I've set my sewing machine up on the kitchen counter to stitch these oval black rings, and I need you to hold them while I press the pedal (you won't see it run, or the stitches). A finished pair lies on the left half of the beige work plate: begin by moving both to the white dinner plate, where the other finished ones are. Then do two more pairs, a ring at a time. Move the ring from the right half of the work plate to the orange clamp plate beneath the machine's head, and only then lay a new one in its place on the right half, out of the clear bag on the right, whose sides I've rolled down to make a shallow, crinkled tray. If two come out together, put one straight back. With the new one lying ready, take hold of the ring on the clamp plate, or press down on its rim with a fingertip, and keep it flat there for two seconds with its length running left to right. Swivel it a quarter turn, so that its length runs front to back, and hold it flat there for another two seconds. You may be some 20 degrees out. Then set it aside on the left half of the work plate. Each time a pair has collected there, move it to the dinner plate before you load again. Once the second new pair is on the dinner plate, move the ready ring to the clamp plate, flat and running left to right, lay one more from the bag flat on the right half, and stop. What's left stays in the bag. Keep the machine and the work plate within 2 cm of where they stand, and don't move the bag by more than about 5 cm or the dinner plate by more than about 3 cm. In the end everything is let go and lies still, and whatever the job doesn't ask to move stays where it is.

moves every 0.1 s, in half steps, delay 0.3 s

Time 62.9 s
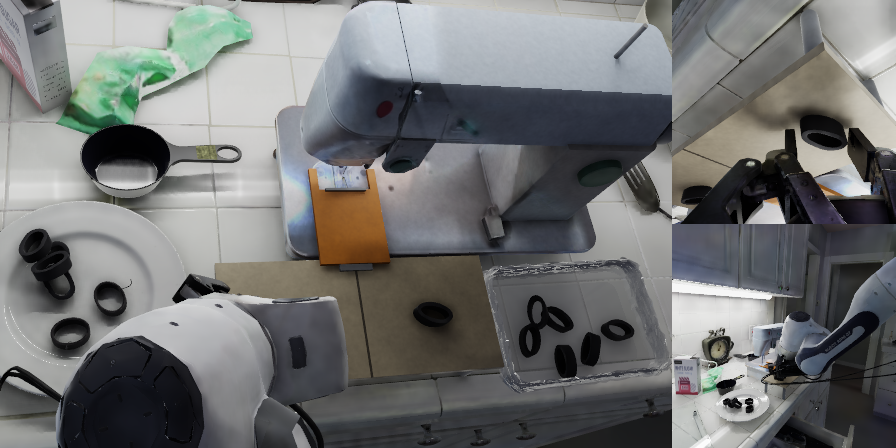C560 R525658303530585543417501556043e516550171

hold
hold
hold
hold
R498478499
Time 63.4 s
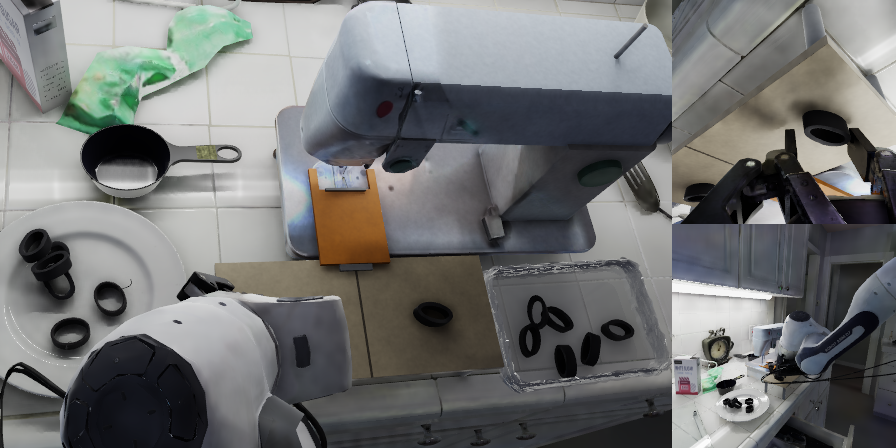C560 R526657303530585543418500557043e516550171

R498458499
R513454500500494500511
R527460499497488500511
R573476502494474501509
R612488508494458501500
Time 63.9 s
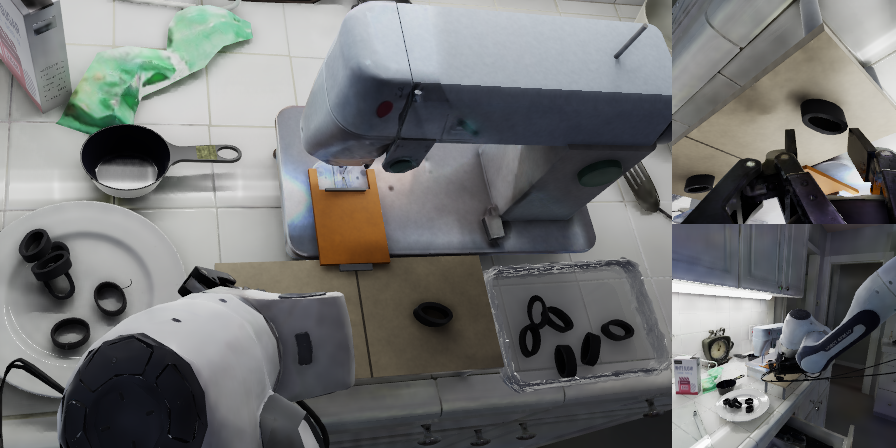C560 R526654304531584545418500557044e517549171

R645496514495446503500
R661500517493438505500
R648496514495438506500
R624488515498442506500
R578480509501456506500
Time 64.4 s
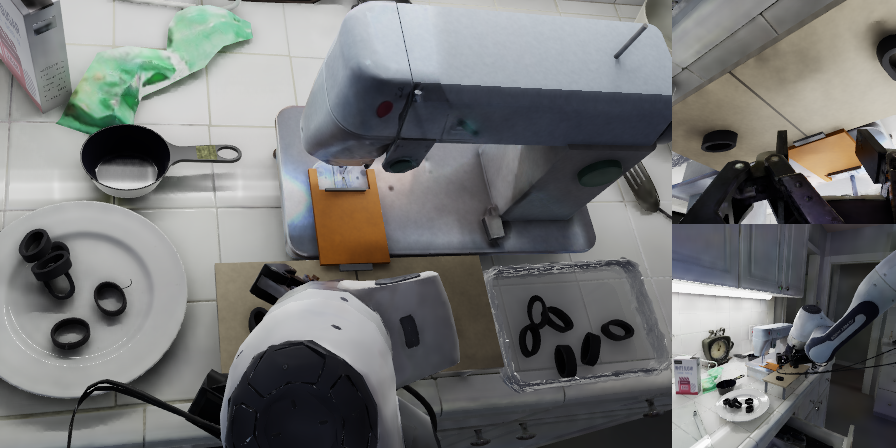C560 R544651307525584549409502542054e528543174

R547488505502470504500
R528504500500478503500
R513524497499484502500
R509534495498490499500
R508532493498494499500
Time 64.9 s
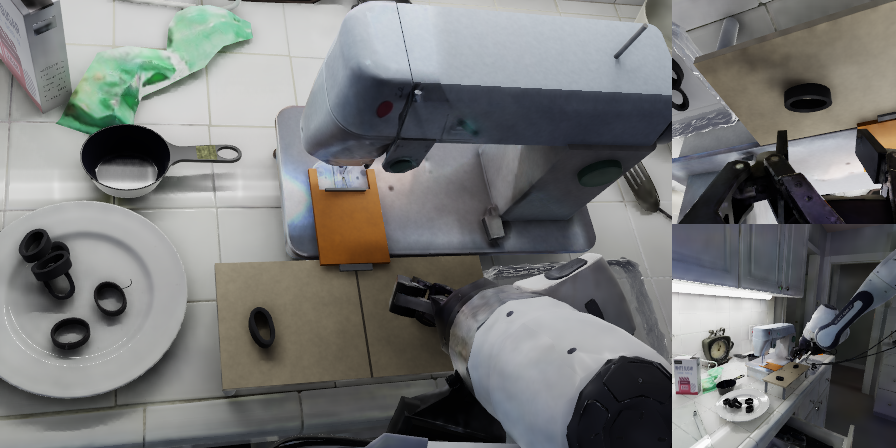C560 R566649311509585553401500516054e554536181

R507528495
R505524497
R508524496
R510522498
R510522498
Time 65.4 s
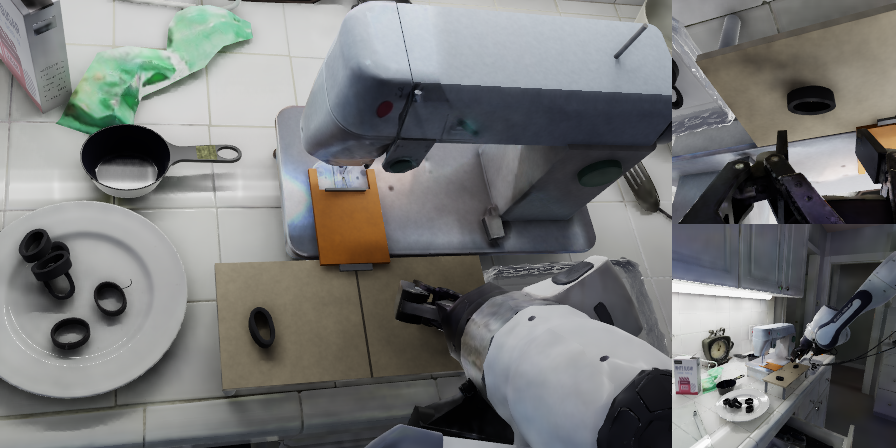C560 R566650310505584553401499512054e557536182

R510520498
R507516501
R503510503
R500504503
hold
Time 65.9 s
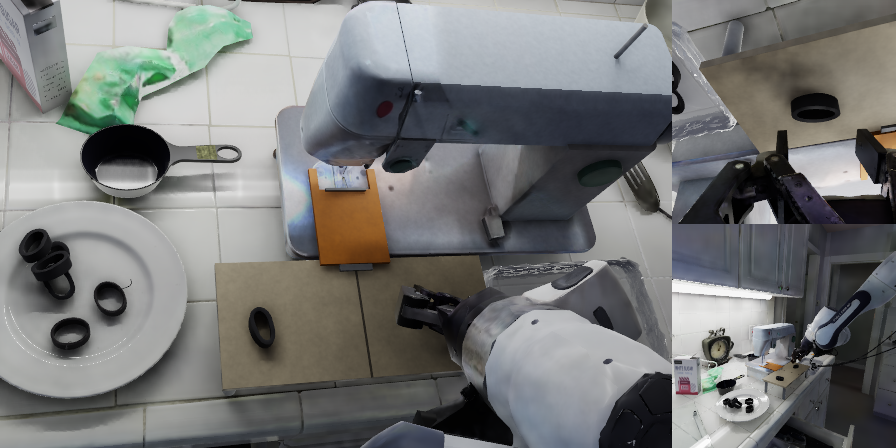C560 R567652310505585553401499511054e557536182

R499496504
R499496504
R499496504
R499496504
hold
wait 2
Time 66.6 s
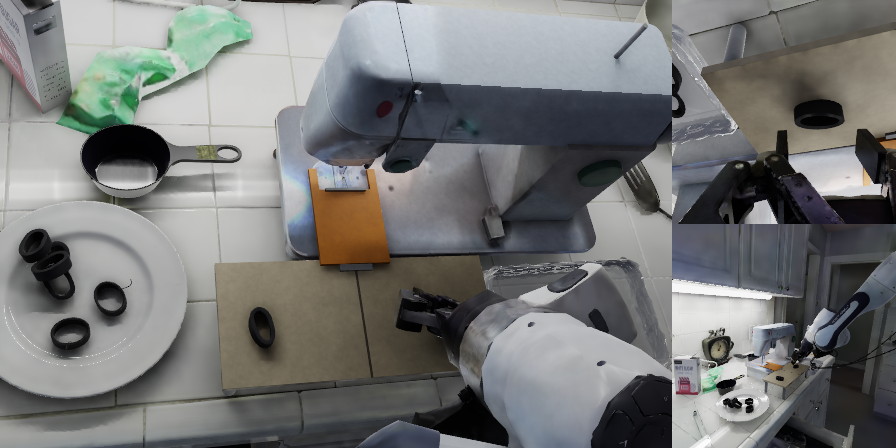C560 R567653310506585553401500511054e557537183

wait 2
R501514498
R501526498498496499500
R501532498
R503532500
R503522503
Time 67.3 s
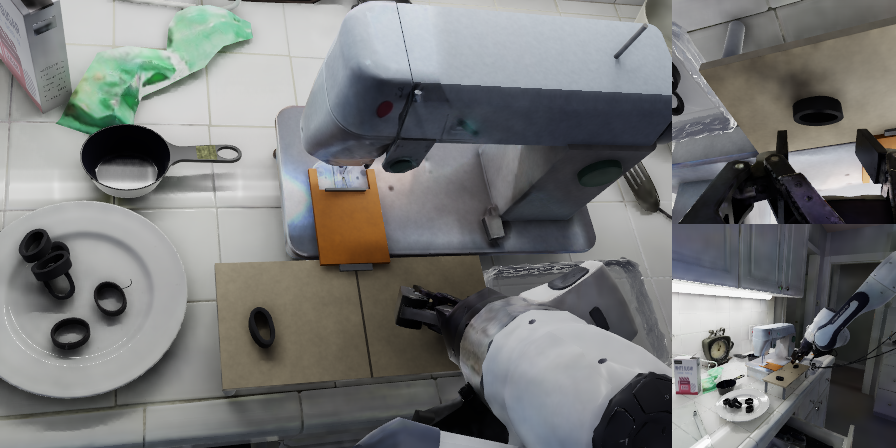C560 R567653310505585553401500511054e557537184

R502514504
R502506504
R502502504
R502500504
R502500504
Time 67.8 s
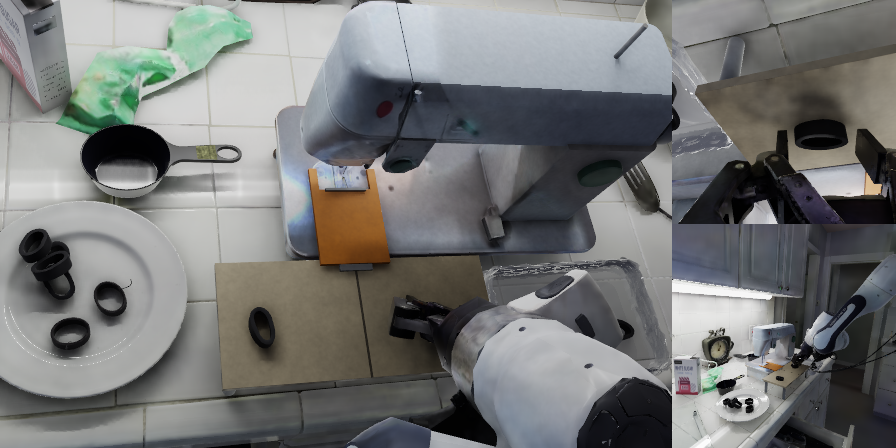C560 R567658309505586552400500509054e557538186

hold
hold
hold
hold
R500500500500500500460
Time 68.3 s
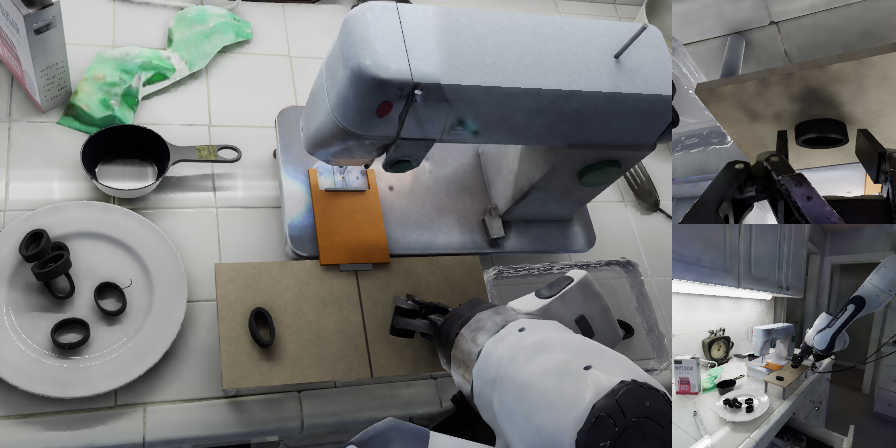C560 R567658310505585552400500509054e557539186

R500500500500500500460
R500500500500500500460
R500500500500500500460
R500500500500500500462
R500500500500500500462
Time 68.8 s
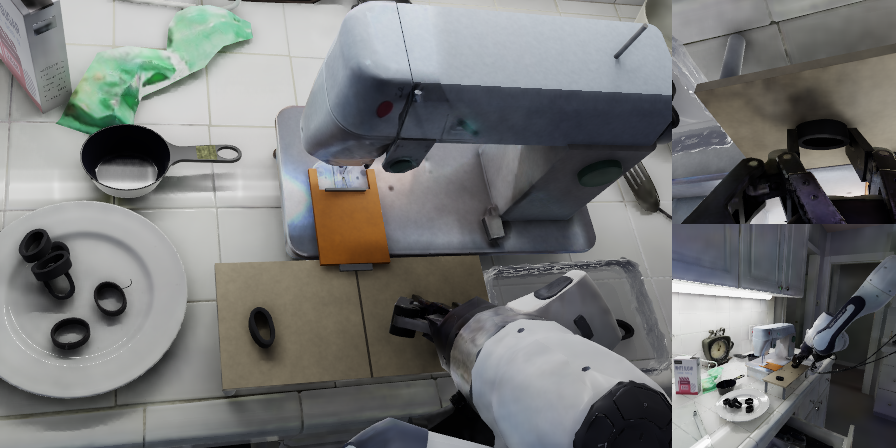C560 R567658310505585552400501509039e557539187

R500480500500500500462
R500460500
R488452508499496502490
R474450510499492502490
R435462533496482502490
R402474552494472501490
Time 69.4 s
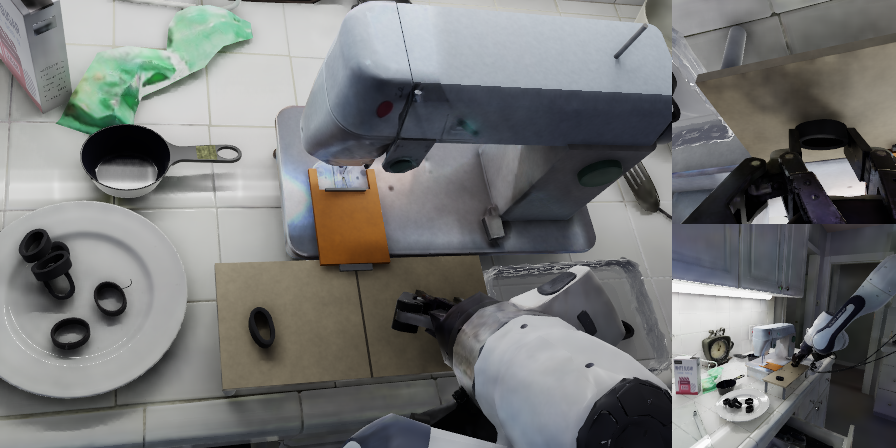C560 R568656311505584554400501509038e557539186

R386490568494468501490
R388502579494468501490
R421520572496476499490
R450532562496482499490
R476534545496490499490
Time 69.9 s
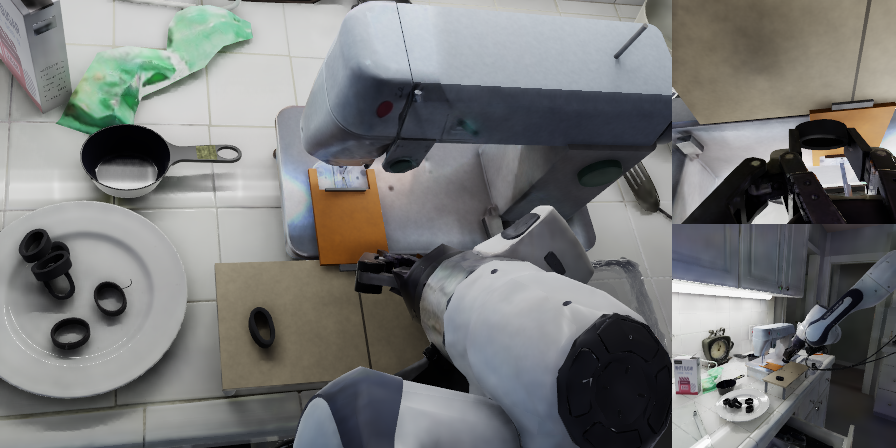C560 R553649320497584554400500495038e556539187

R490530531496494499490
R496520517
R498512509
R497504503
hold
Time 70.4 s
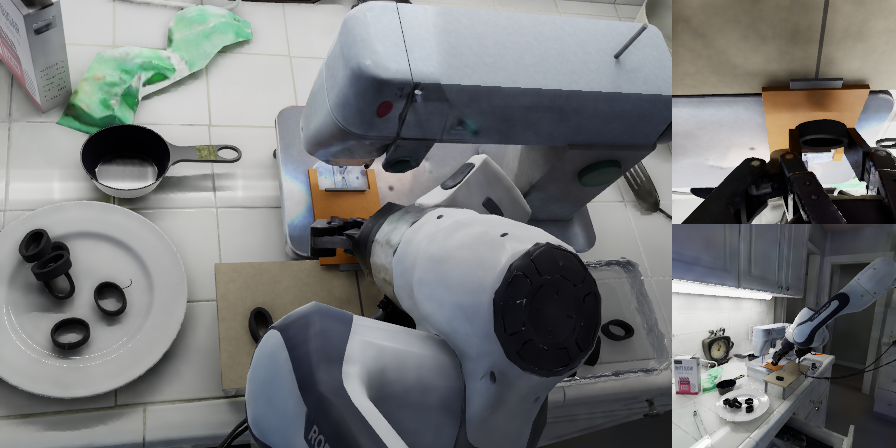C560 R544654329493584554401500486038e554545195

R497500497
R498502496
R498502496
hold
R500504497
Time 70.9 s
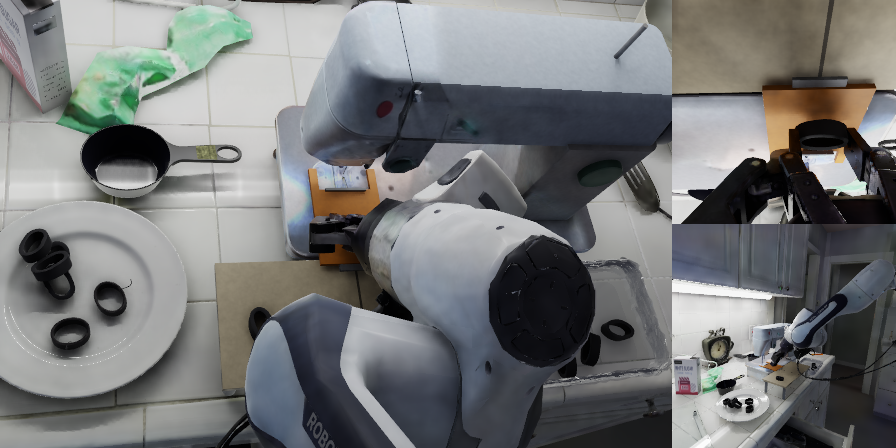C560 R544655330492584553401500486038e554546197

R500506497
R501508498
R500510500
R500508500500500500518
R500506500500500500518
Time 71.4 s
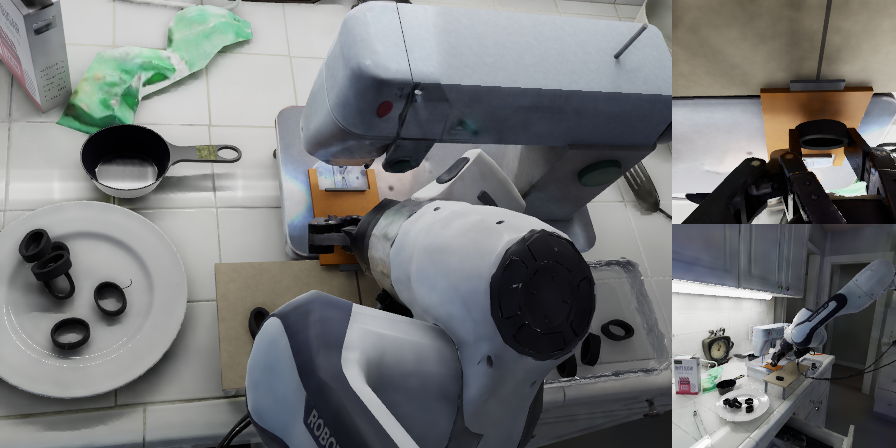C560 R544655330492585552401500485038e554546197

R500504500500500500518
R502502501500502500511
hold
hold
hold
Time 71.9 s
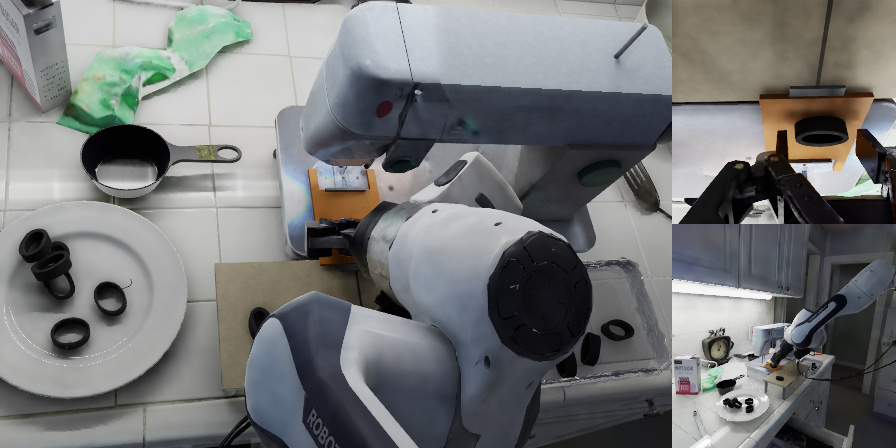C560 R544656329492585552401500485055e554547197

R502482491
R504460480
R518458468500494497480
R531460455495488496480
R576472448489470488483
R618480446484456485494
R654484449479444481500
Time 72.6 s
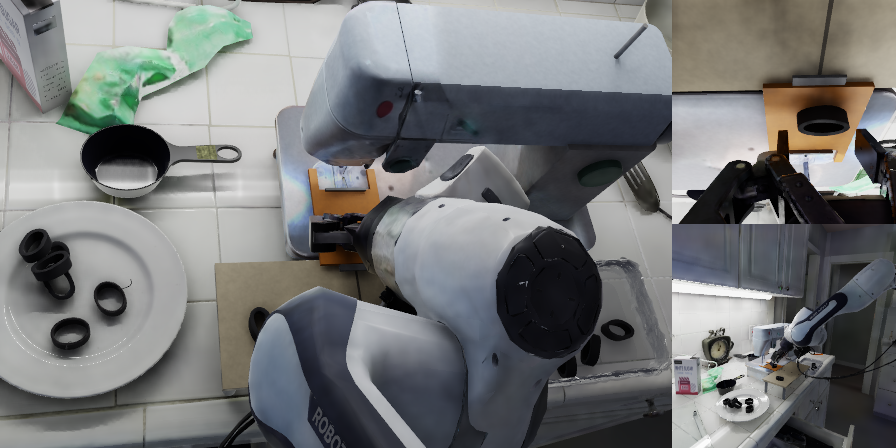C560 R545653330492585552401500484048e556546196

R670484455479436481500
R670482465478432480500
R662484474481430479500
R657486480481428479500
R659494487480428476500
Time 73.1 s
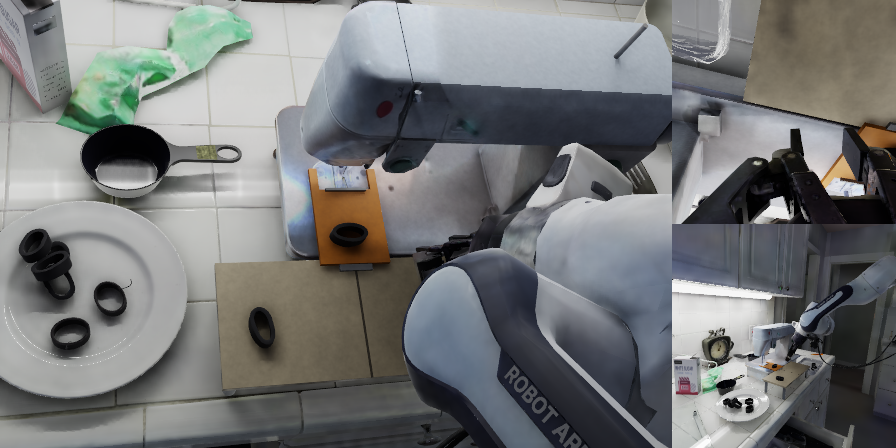C560 R570652323488591539410507456036e567543193

R666502492479428475500
R672506495477430474500
R672522497477430474500
R673536499477430471500
R645570502479434472500
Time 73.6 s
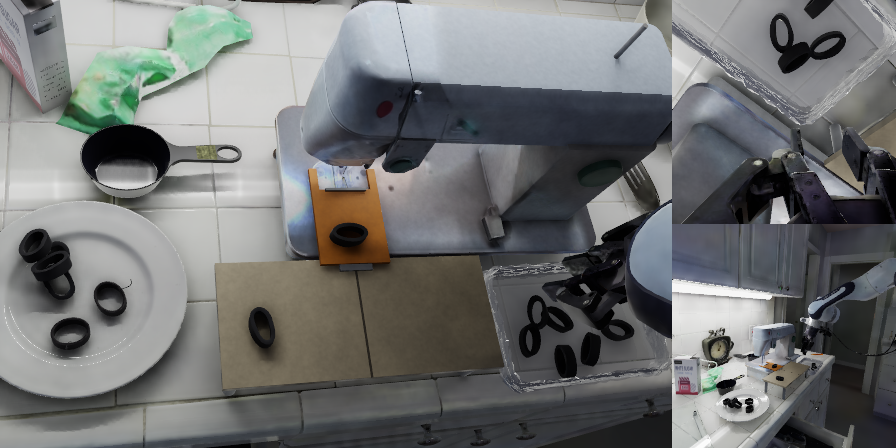C560 R602648317486597521439508421036e579546195

R618596503479440475500
R580594506484454479500
R555582508487466484500
R538552507492480488500
R531528507495490491500
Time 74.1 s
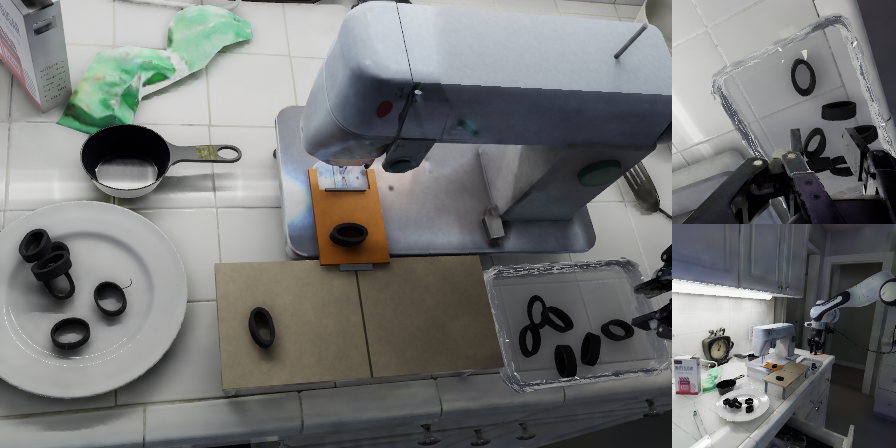C560 R629658314494600504477503403036e588557204

R526508503499494492500
R523498500499496492500
R518496499498498493500
R517496498498498493500
R515498497498498493500
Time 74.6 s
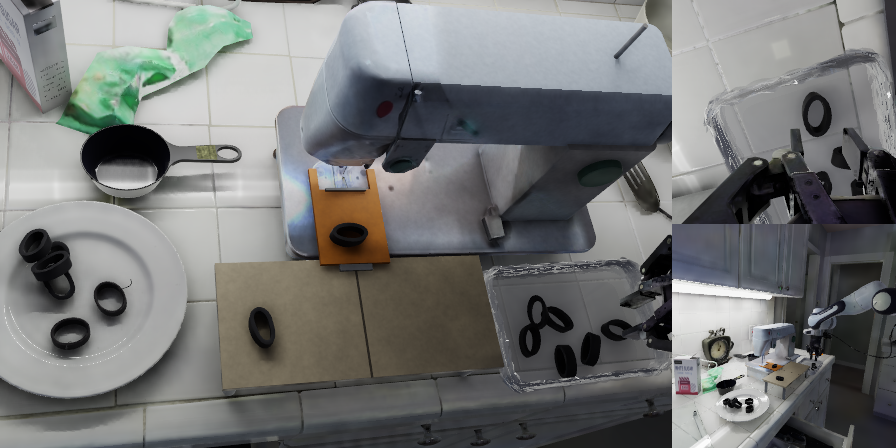C560 R633668315497600500488500401036e591565209

R515500497498498493500
R513500497498500493500
R508500499
R504500501
hold
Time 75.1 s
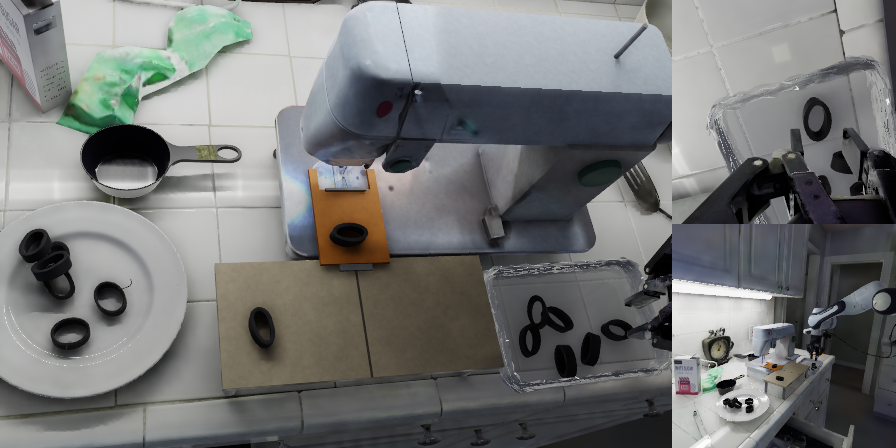C560 R634667315498600500489500401036e591565209

hold
hold
hold
hold
hold
hold
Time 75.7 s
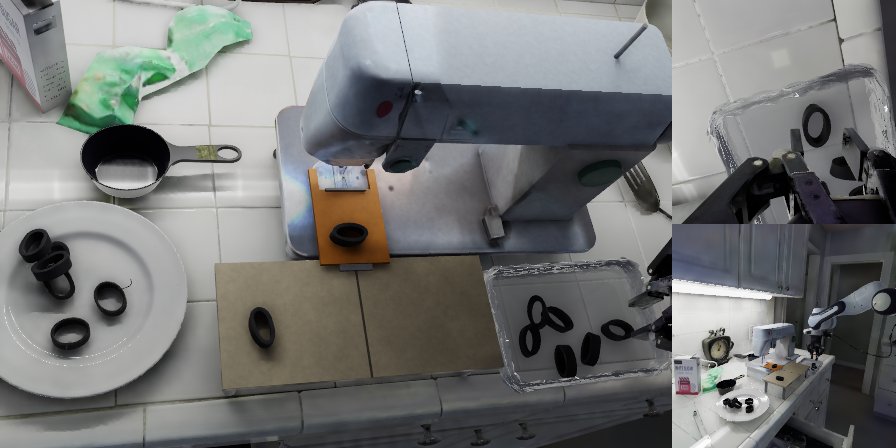C560 R635667315500600500489500401036e591565209

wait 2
R498514499500496500500
R497526497500492500500
R497532497502490501500
R496532499502488501500
R497534500503490503500
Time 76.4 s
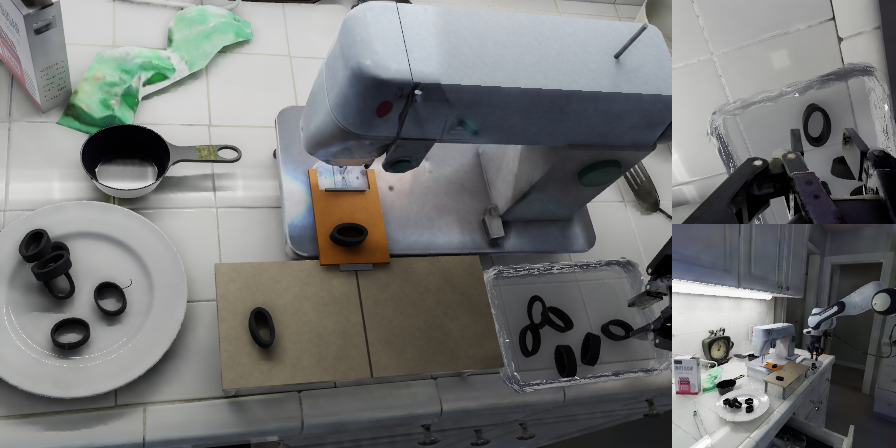C560 R635668315500600499489499401036e591565210

R497534500503490503500
R496532502504492501500
R496530502504492501500
R497522500504492501500
R496514499503492503500
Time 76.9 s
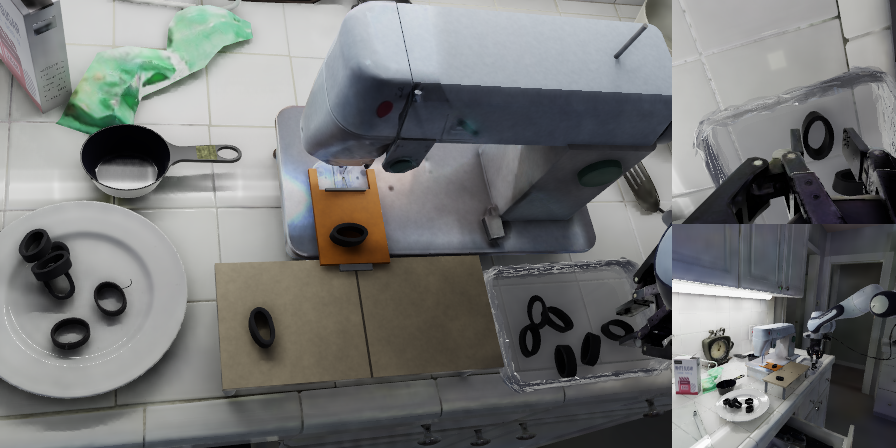C560 R635673315500600498490498401036e591567211

R496508499503492503500
R496504499503492503500
R494502501503492503500
R494502501503492503500
R496502499503492503500
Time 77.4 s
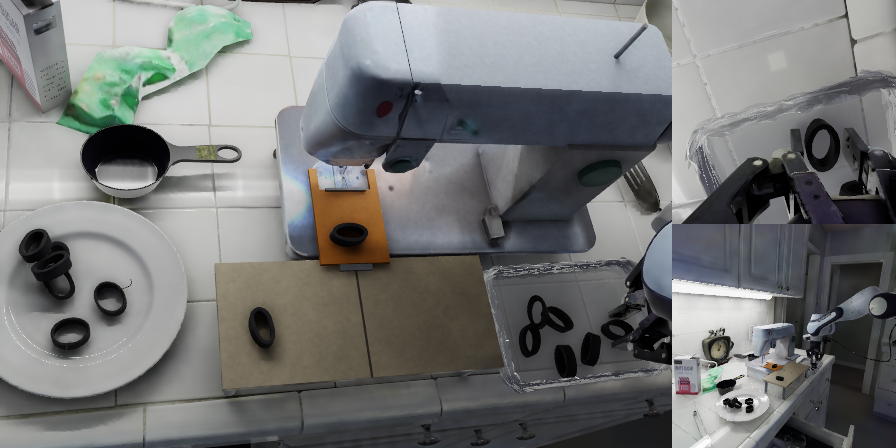C560 R635677315501600498490498400036e591569212

R496502499503494503500
R497502497503496503464
R498502496502498501464
R498498496502500501467
R498498493499502502476
R496488492499502502476
